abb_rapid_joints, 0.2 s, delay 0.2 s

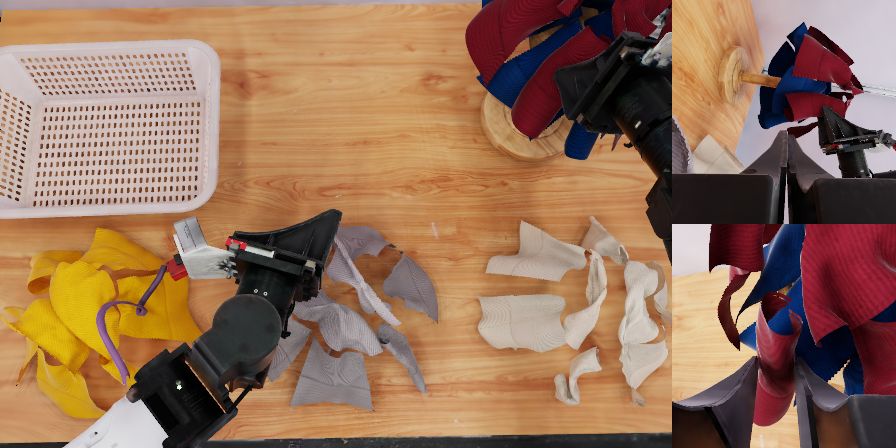R joints -2 90 75 -6 -11 15, 485 -276 266, 91 17 -37, 5 -95 -32, 27. L joints -50 82 42 24 -32 -97, 330 10 229, 93 -28 -22, 21 -7 98, 0. Camera 149 1 823, 28 0 -96, -2 -100 0
T_ROB_R: MoveAbsJ [-1.6,90.2,74.6,-6.1,-11.5,15.3], vmax, fine, tool0;
T_ROB_R: g_MoveTo 27.4;
T_ROB_L: MoveAbsJ [-50.0,81.5,42.4,24.3,-32.1,-97.2], vmax, fine, tool0;
T_ROB_L: g_MoveTo 0.0;

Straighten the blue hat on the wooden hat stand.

T_ROB_R: MoveAbsJ [-1.7,90.9,74.5,-7.4,-11.6,15.2], vmax, fine, tool0;
T_ROB_R: g_MoveTo 0.0;
T_ROB_L: MoveAbsJ [-50.1,81.5,42.5,23.8,-32.2,-97.3], vmax, fine, tool0;
